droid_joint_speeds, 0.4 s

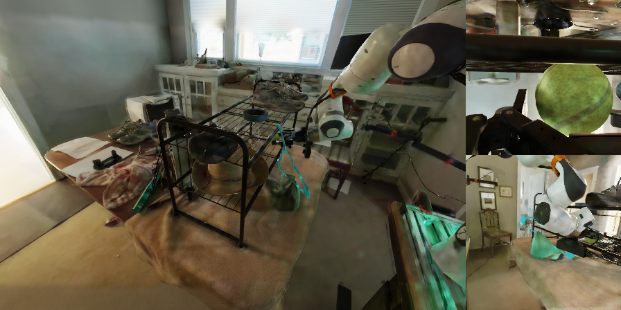R joints -3 43 -35 -114 132 113 -144, 660 -296 173, 93 18 -32, -20 98 -2, 89. Camera 403 548 591, 43 -74 -52, -85 -52 2

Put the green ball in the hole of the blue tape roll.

[-0.02, -0.01, 0.02, 0.00, 0.00, 0.02, -0.01, 0.01]
